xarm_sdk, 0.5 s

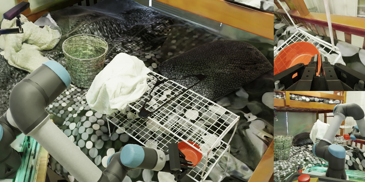R 812 -97 238, 79 24 -56, 5 -94 -33, 6. Camera 614 -713 1168, -1 75 -66, 100 1 0
arm.set_servo_cartesian([811.6, -96.8, 237.8, -149.8, -49.2, -20.9])
arm.set_gripper_position(59)

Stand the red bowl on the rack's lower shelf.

arm.set_servo_cartesian([818.2, -88.3, 232.6, -149.0, -49.4, -20.7])
arm.set_gripper_position(2)
